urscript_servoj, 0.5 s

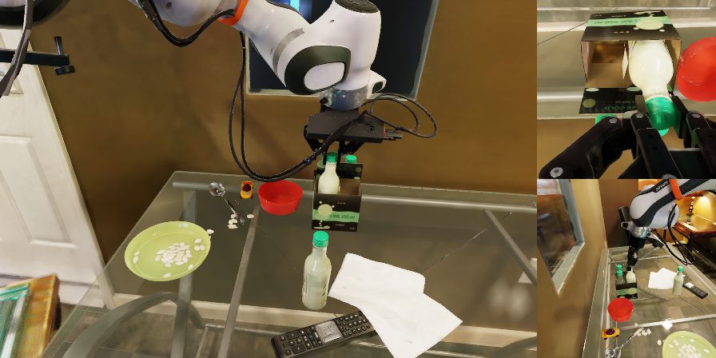R joints 14 38 -3 -84 21 132 -60, 743 202 185, 15 27 -95, -86 51 1, 27. Camera 342 -384 546, 33 79 -51, 92 -38 0
servoj([0.2453, 0.6602, -0.0504, -1.4659, 0.3614, 2.3092, -1.0386])
rq_move(178)

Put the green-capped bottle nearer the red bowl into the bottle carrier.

servoj([0.2257, 0.6744, -0.0213, -1.5207, 0.4091, 2.3972, -1.1015])
rq_move(255)
